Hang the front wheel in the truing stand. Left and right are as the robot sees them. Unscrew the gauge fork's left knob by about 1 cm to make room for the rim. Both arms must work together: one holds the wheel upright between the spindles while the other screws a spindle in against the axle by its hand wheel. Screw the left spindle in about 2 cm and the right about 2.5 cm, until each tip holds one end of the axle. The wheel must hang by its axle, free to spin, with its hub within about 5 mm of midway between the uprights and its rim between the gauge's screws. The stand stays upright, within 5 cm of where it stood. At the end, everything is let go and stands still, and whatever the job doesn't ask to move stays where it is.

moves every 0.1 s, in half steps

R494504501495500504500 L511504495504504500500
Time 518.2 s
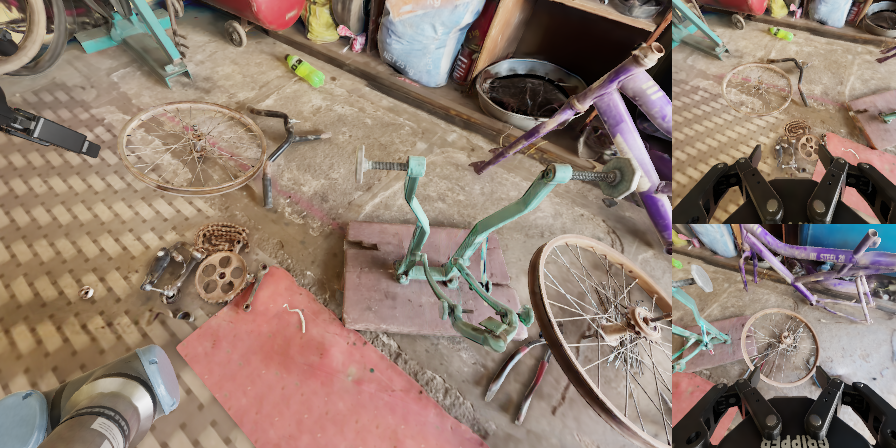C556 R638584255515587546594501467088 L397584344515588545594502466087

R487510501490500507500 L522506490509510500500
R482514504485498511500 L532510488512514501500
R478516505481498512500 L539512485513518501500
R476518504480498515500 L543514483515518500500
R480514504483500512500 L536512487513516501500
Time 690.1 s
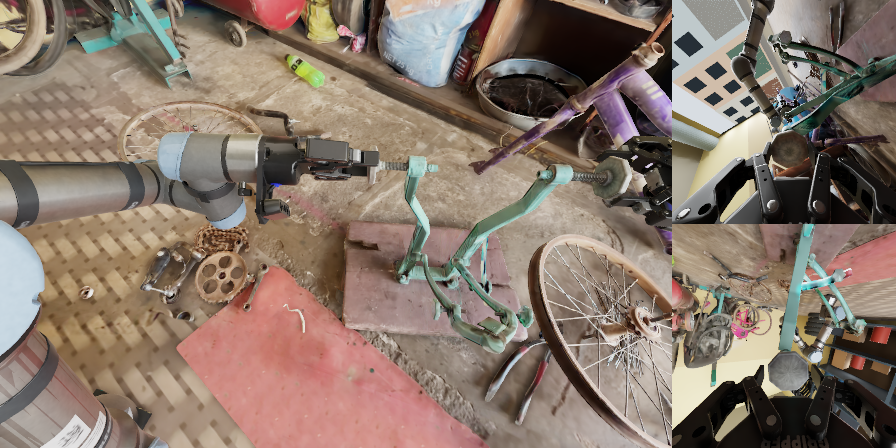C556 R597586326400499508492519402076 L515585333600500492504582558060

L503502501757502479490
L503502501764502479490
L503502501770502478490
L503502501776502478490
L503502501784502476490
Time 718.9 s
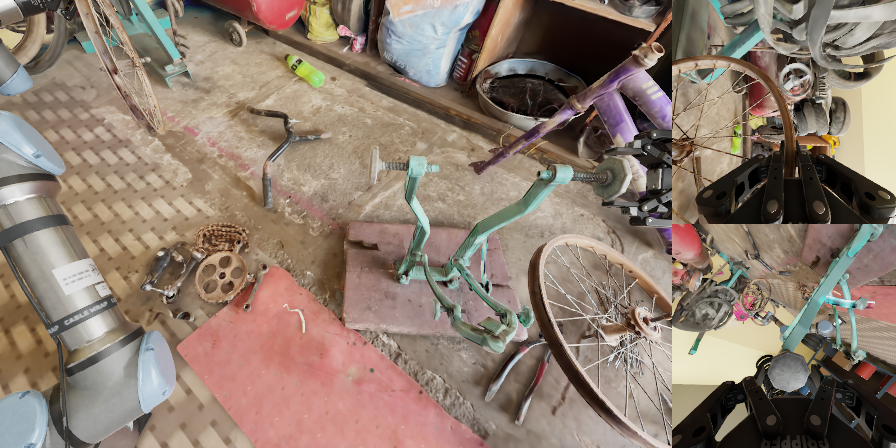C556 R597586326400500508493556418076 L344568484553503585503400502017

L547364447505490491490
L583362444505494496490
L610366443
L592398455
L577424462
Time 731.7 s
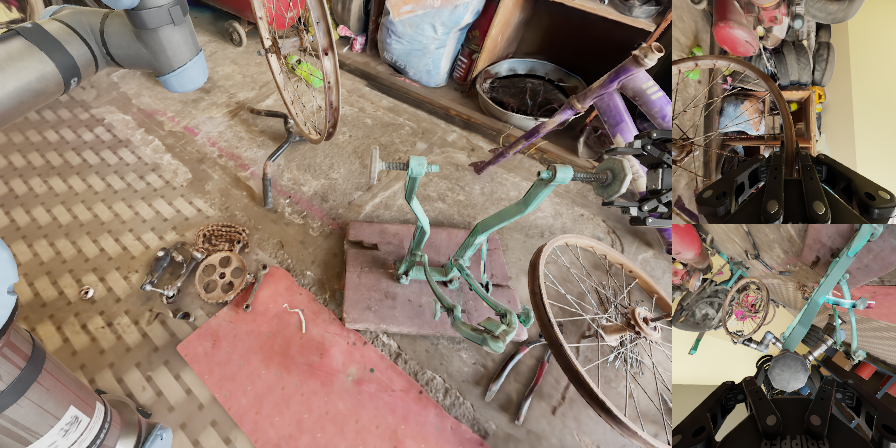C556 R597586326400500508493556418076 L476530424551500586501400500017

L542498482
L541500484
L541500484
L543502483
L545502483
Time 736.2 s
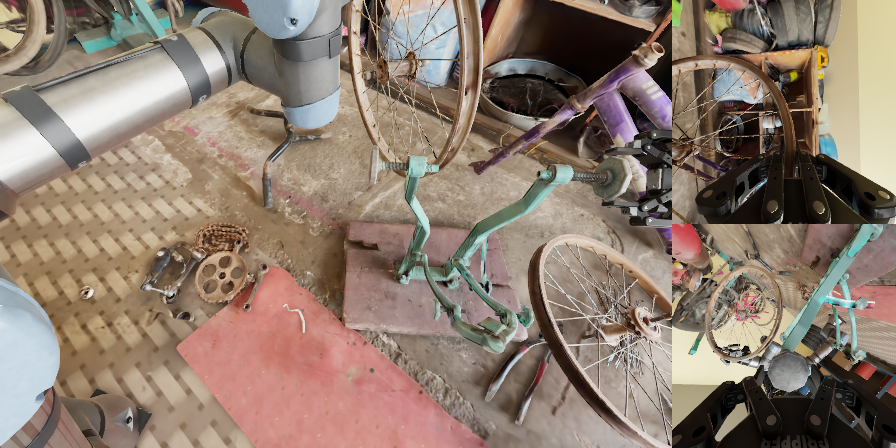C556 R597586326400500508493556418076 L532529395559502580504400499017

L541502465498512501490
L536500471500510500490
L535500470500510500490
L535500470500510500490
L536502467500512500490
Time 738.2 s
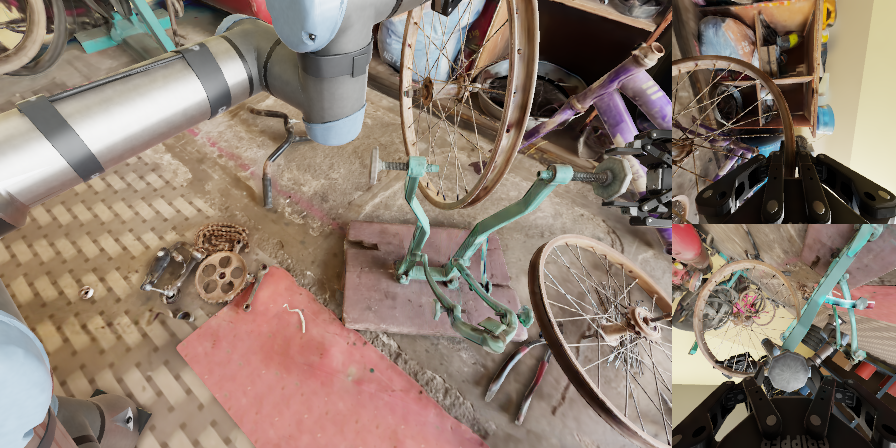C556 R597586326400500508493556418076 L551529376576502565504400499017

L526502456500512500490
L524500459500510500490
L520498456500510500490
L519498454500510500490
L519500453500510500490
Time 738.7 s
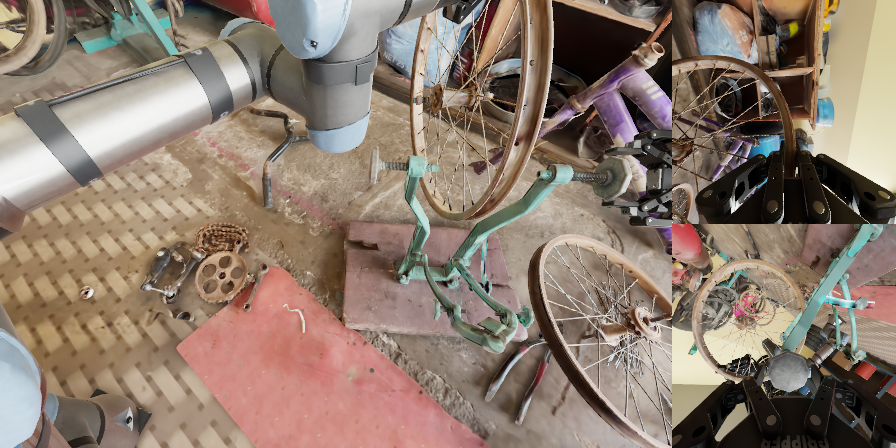C556 R597586326400500508493556418076 L555529370579502561504400498017

L518500451500510500490
L515500450500510500490
L513500455500508500490
L513498455500508500490
L510498454500508500490
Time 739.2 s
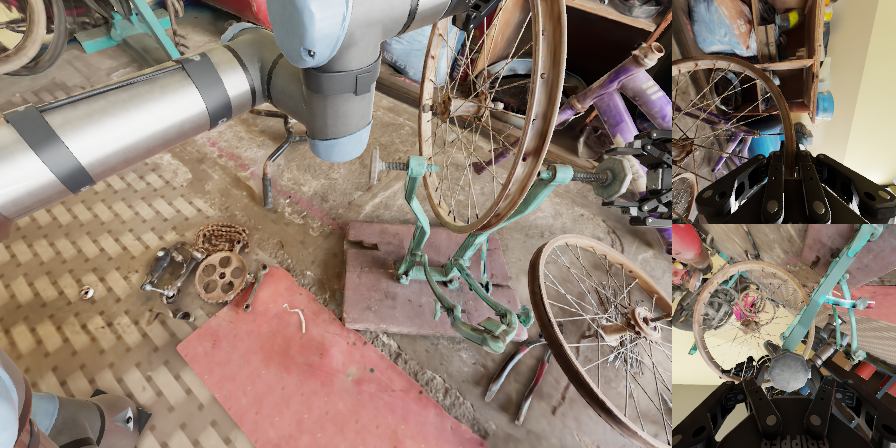C556 R597586326400500508493556418076 L557529363582503557504400498017

L512498453500508500490
L510500454500508500490
L511500456500508500490
L510500458500508500490
L508500464500506500490
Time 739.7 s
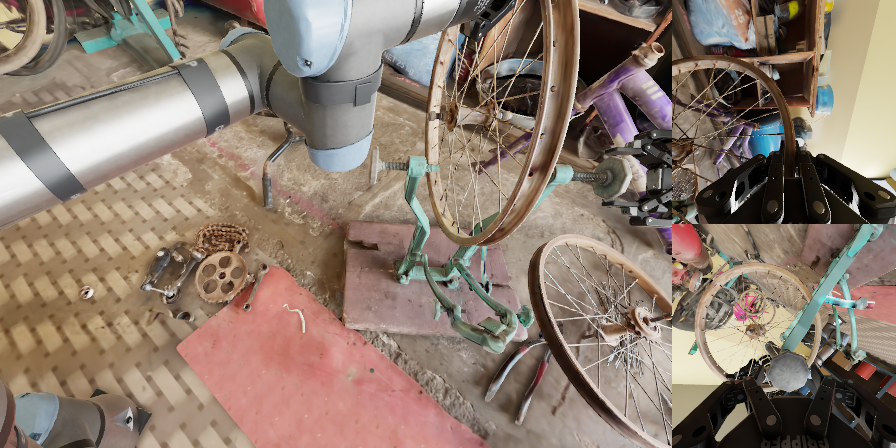C556 R597586326400500508493556418076 L558529357584503554504400498017

L507500466500506500490
L506500469
L505500472500506500490
L506500473
L505500476
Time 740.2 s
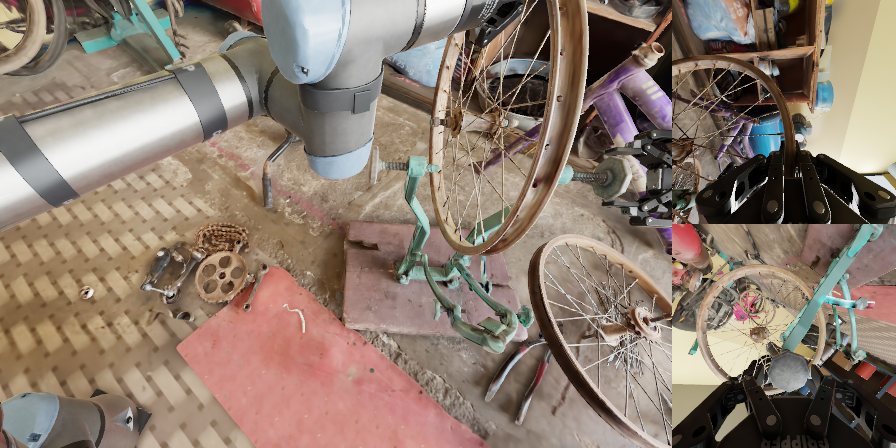C556 R597586326400500508493556418076 L559529353585503552504400498017

L506500478
L505500481500504500490
L505500481
L504500483
L504498483
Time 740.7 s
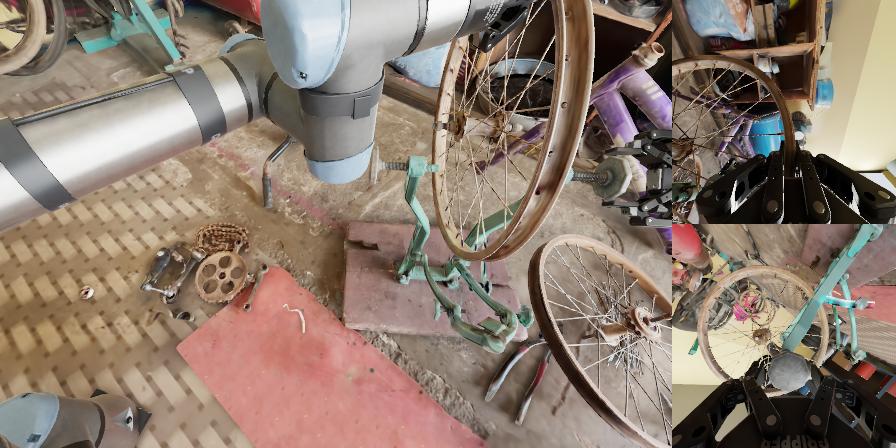C556 R597586326400500508493556418076 L560529350586503551504400498017

L503498486
L503498488500502500490
L503500488
L502500490
L501500488500504500490
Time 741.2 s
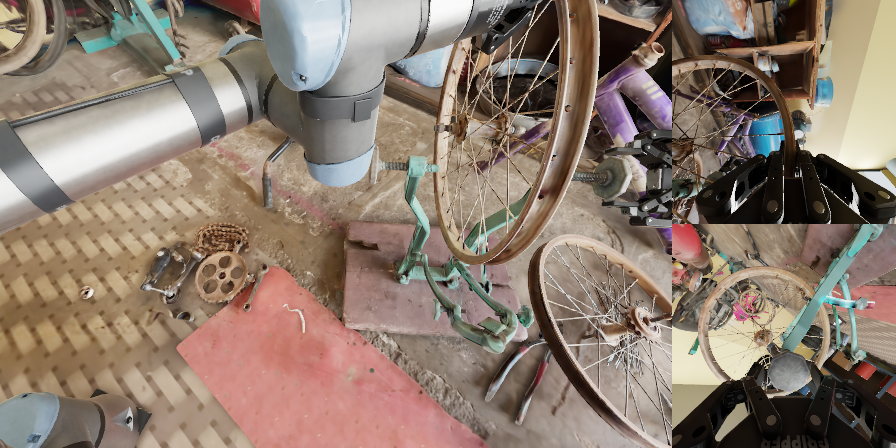C556 R597586326400500508493556418076 L560529348586503550504400498017

L501500488
L501500488
L502500490
L502500490
L502500490
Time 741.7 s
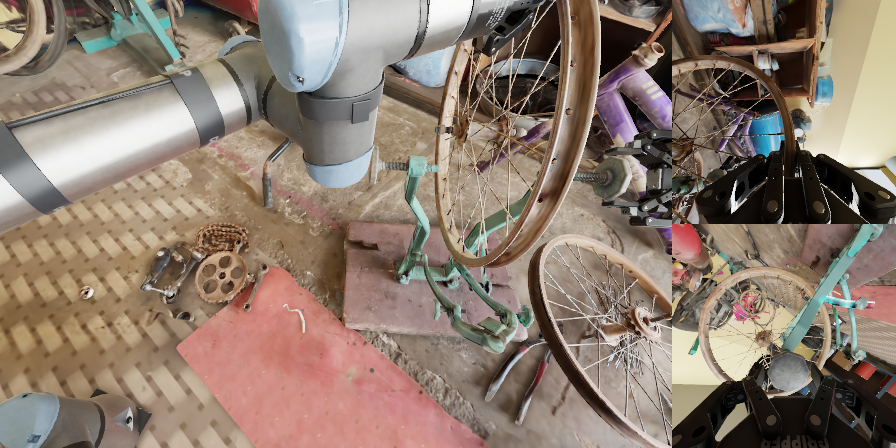C556 R597586326400500508493556418076 L560529347587503549504400498017

L504500489
L502500490
L501500493
L500500496
hold
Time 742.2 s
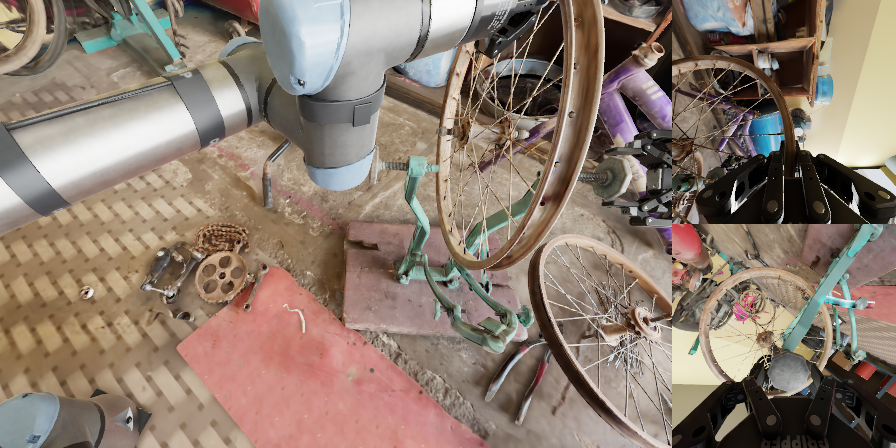C556 R597586326400500508493556418076 L560529346587503549504400498017

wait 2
L500500496
L500502496
L501502493500502500490
L501502493
L501502493
L501502493
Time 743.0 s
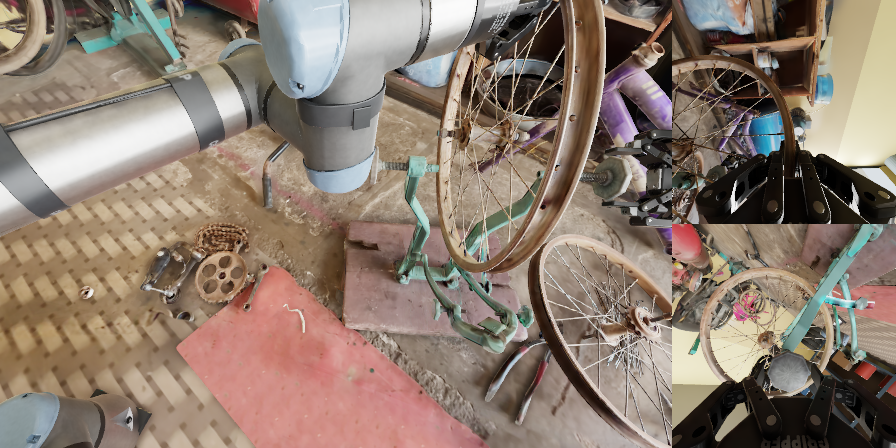C556 R597586326400500508493556418076 L560529345587503548504400498017

L501502493
L501504493
L500504491498502501490
L501502493
L501502493
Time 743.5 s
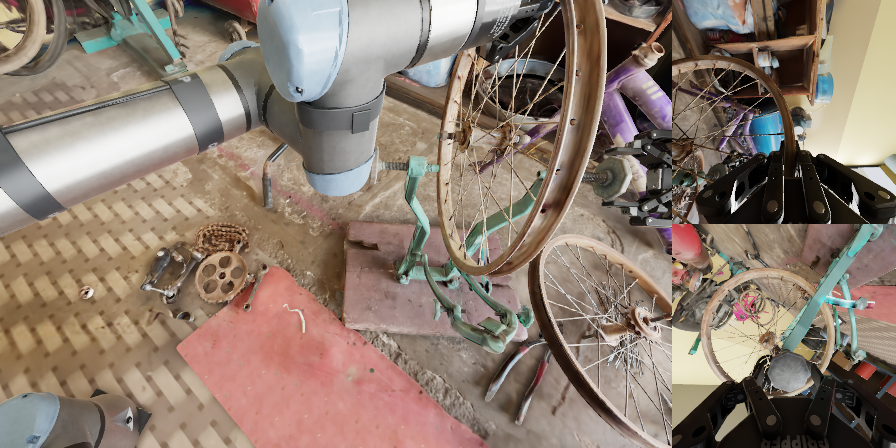C556 R597586326400500508493556418076 L560529344588503548504400498017

L501504493
L501504493
L501504493
L501504493
L501504493498502501490
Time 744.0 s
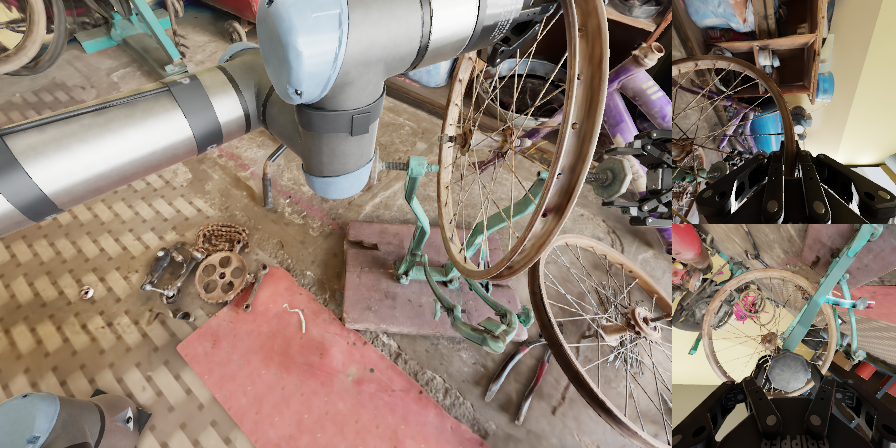C556 R597586326400500508493556418076 L561530343588503547504400499017

L501504493
L501502493
L501504493
L502504495
L502504495
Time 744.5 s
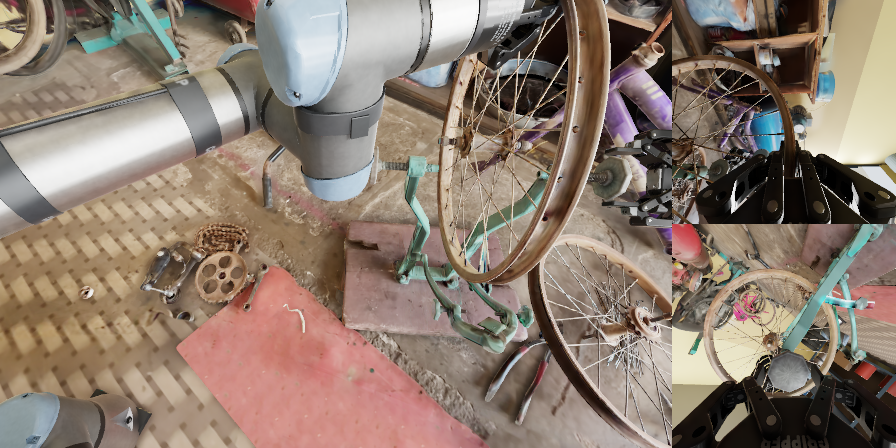C556 R597586326400500508493556418076 L561530342588504547505400499017

L501504493
L501502493
L501502493498502501490
L501502493
L501502493
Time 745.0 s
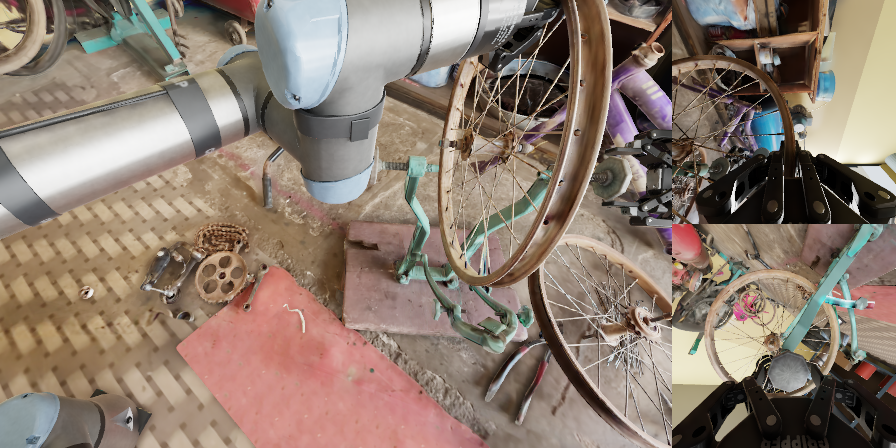C556 R597586326400500508493556418076 L561530341588504547505400499017

L501504493
L501504493
L500504491
L500504491
L500504491500502500490
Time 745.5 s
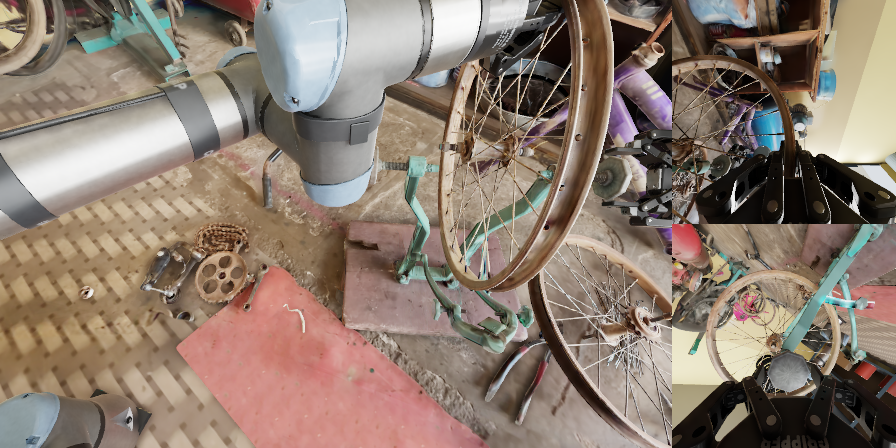C556 R597586326400500508493556418076 L561531339589504546505400500017

L501504493
L501504493
L501504493
L500504491
L500502491
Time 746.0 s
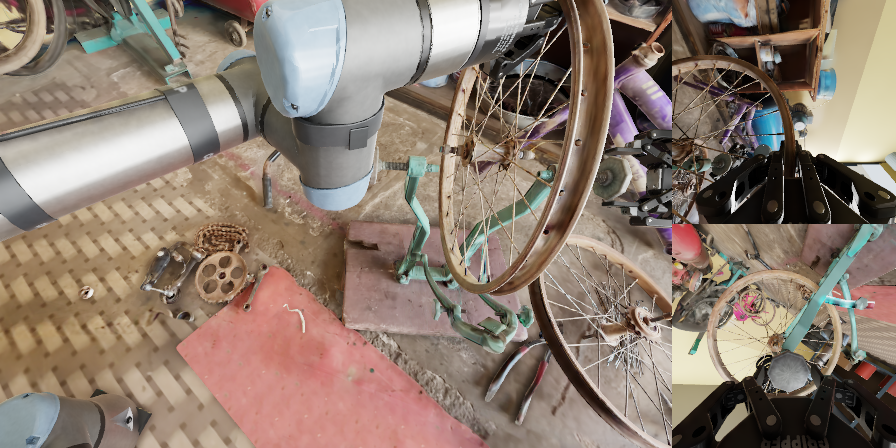C556 R597586326400500508493556418076 L561531338589504545505400500017

L500502491499502503490
L499502494
L500502496
L500504496
L499504494
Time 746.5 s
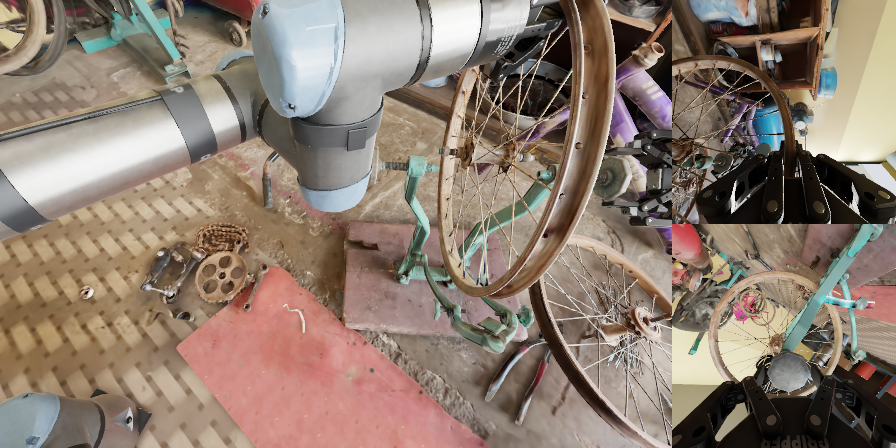C556 R597586326400500508493556418076 L561531337589505545506400500017

L501504493
L500504491
L500504491
L499504494
L500502496
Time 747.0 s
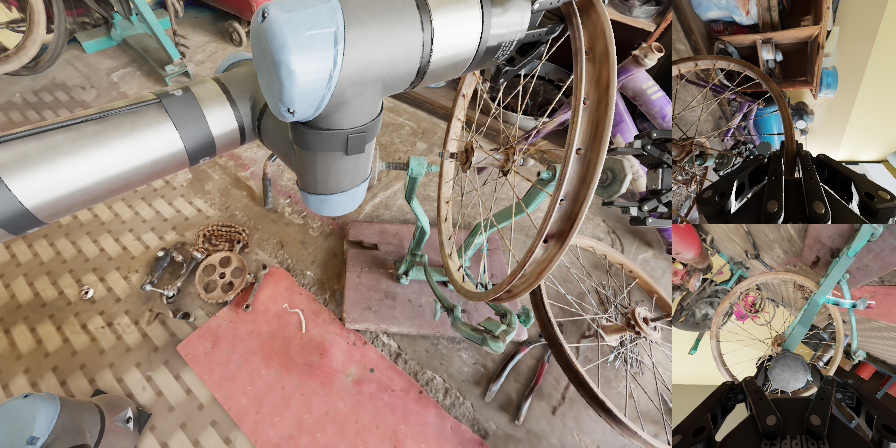C556 R597586326400500508493556418076 L561532336589506545506400500017

L500502496
L499502494
L499502494
L499502494
L499502494
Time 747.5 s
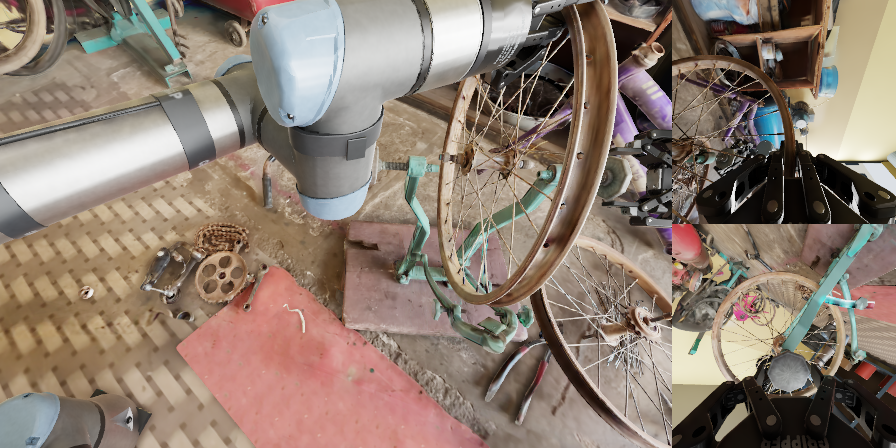C556 R597586326400500508493556418076 L561532335589506545506400500017

L499502494
L499502494
L498500495
L498500495
L498500495
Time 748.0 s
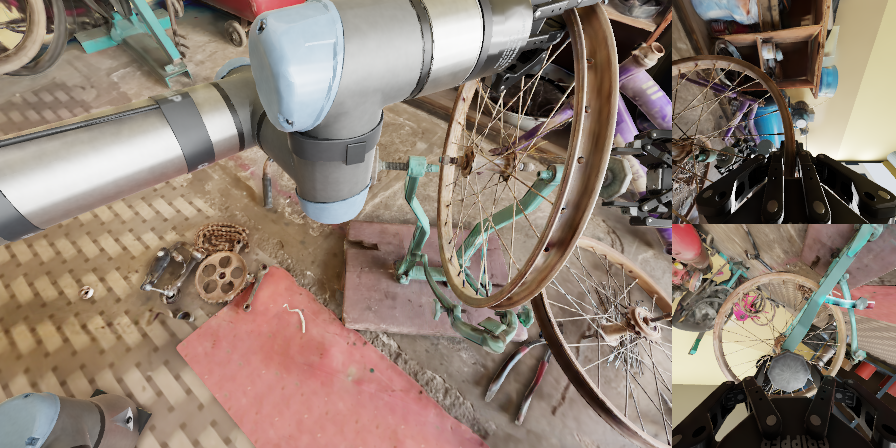C556 R597586326400500508493556418076 L561533334589506545506400500017

L499502494
L499502494
L499502494
L499502494
L499502494
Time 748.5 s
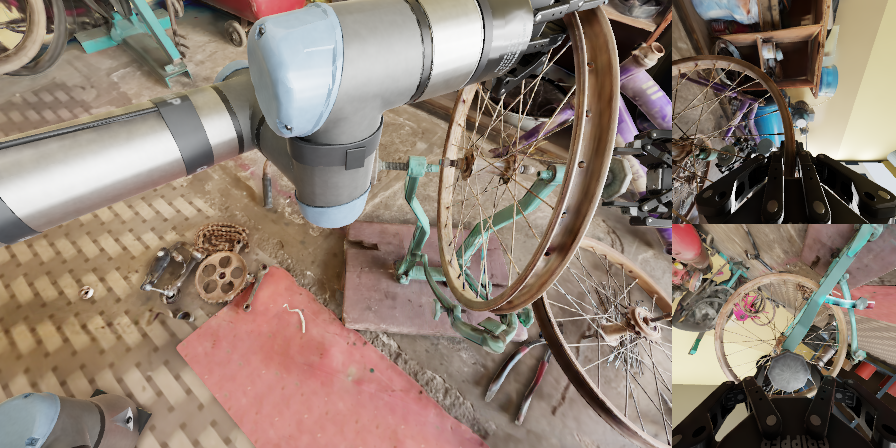C556 R597586326400500508493556418076 L561533333589506545506400500017

L499502494
L498502495
L497502493499498498490
L495502493
L496500495
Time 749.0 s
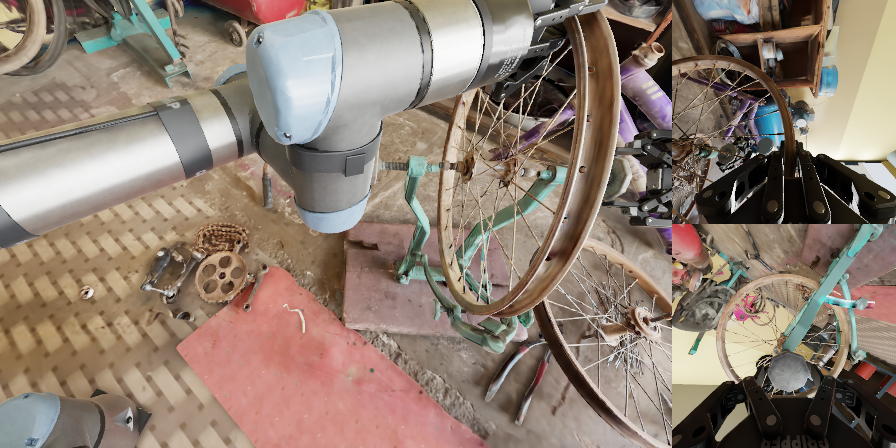C556 R597586326400500508493556418076 L560533332589505545506400500017

L494500496501496497490
L495500498
L493500499
L492500497499496498490
L493500499
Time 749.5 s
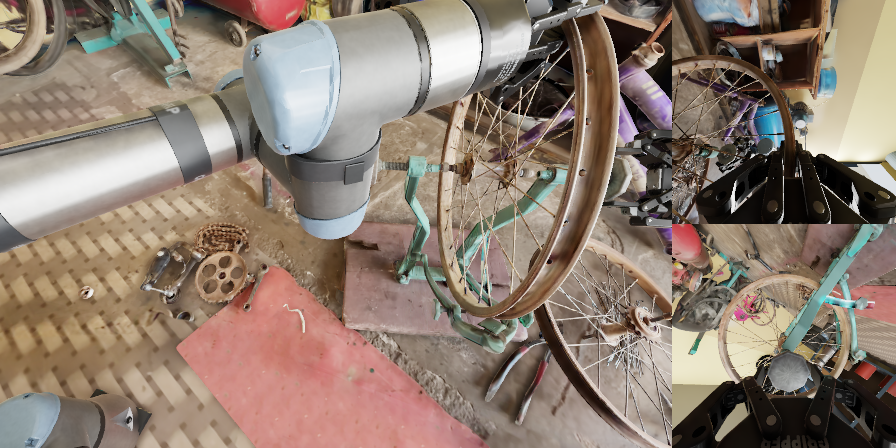C556 R597586326400500508493556418076 L559534331588504546505400500017

L495500498
hold
hold
hold
hold
hold
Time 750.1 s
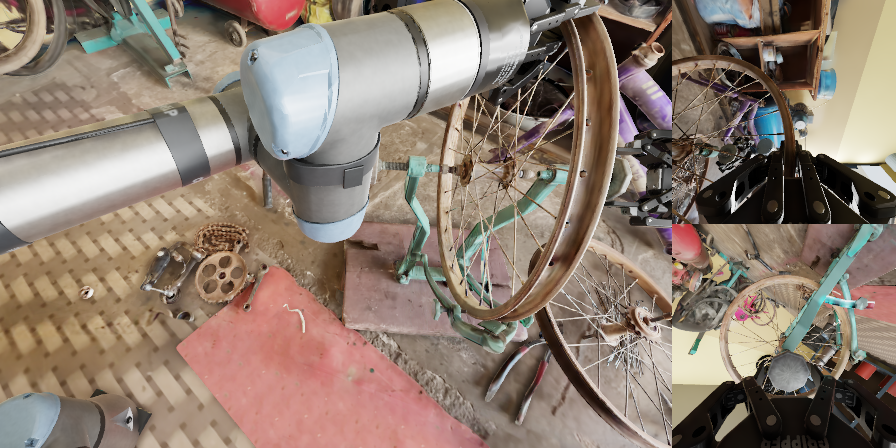C556 R597586326400500508493556418076 L559534331588504547505400501017

R499500498498500501460
R498500496495500502460
R499500498448500505460
R499500498401500508490
R500502500359500512460
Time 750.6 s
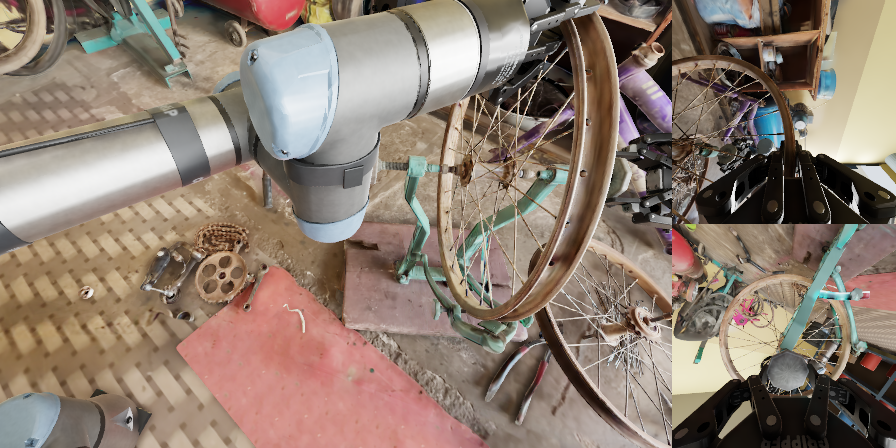C556 R597585326400499508492541409066 L559533331588504547505400501017

R500502500332500515460
R500502500319500516460
R500502500308498516490
R500502500352498512514
R499502498397498508510
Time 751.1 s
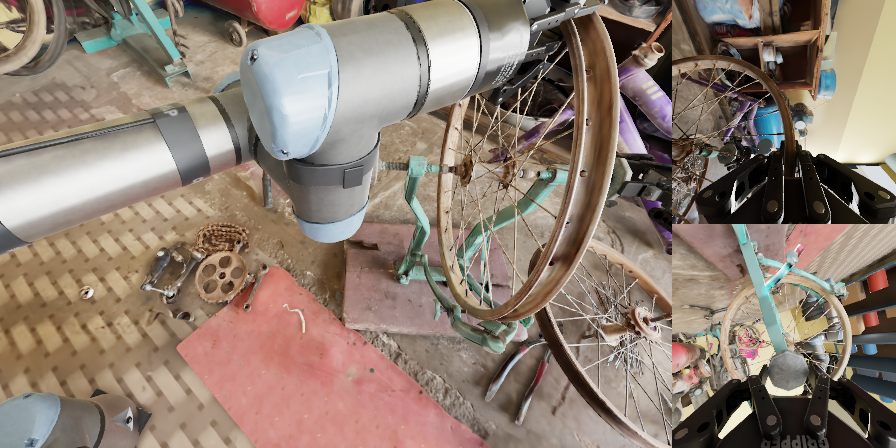C556 R597585326400499509492460409066 L559533331588504547505400501017

R499502498483498501510
R499502498561500495510
R500500500622500490506
R500500500660500487500
R500500500677502486500
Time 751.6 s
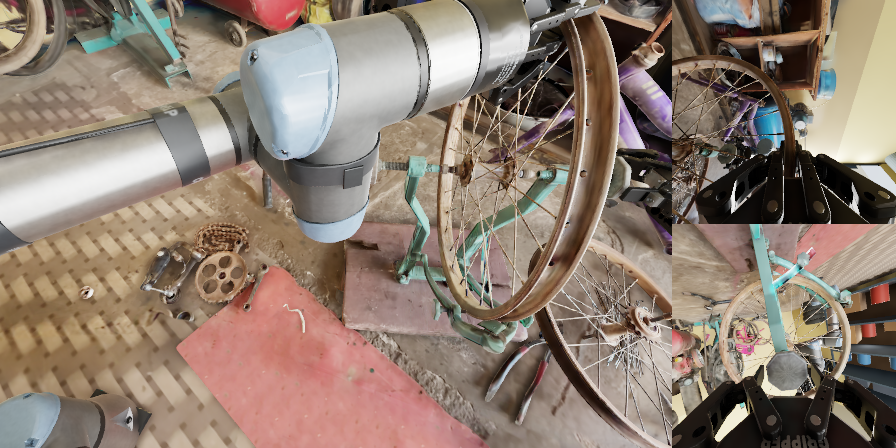C556 R597585325400499508492487401076 L559533331588504547505400501017

R500500500687502484500
R500502500643500488460
R500502500602500493460
R500502500515500500460
R500500500439500505490
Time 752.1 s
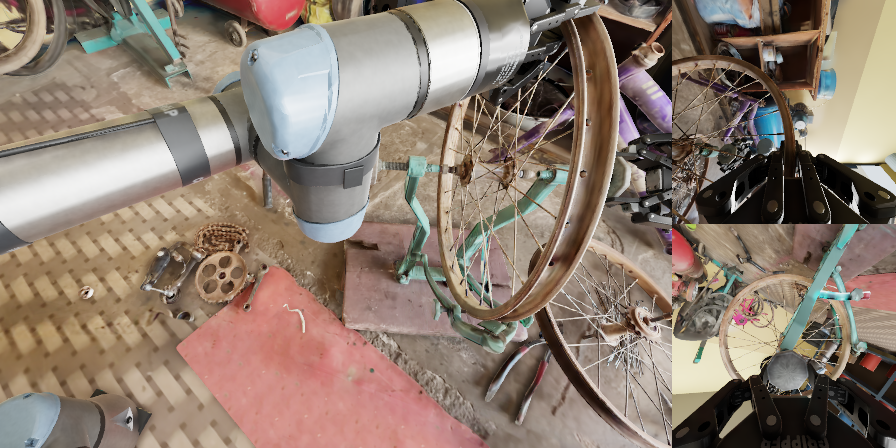C556 R597585326400499508493546411065 L559534331588504547505400501017

R501502502378500510460
R500502500340500513460
R500502500321500515460
R500502500313500516490
R500502500353498514514
